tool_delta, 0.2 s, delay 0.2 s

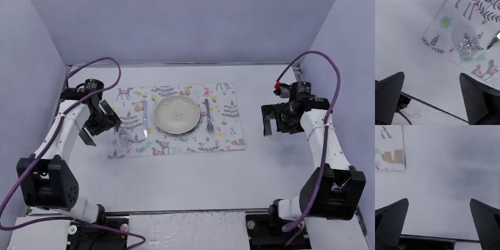R 331 802 465, -5 92 40, 99 1 12, 89. L -291 805 446, -16 96 21, 77 -1 64, 84. Camera 949, 1 85 52, 100 -1 0

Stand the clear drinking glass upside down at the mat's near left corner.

R500500500500500500501 L493478500503498495499
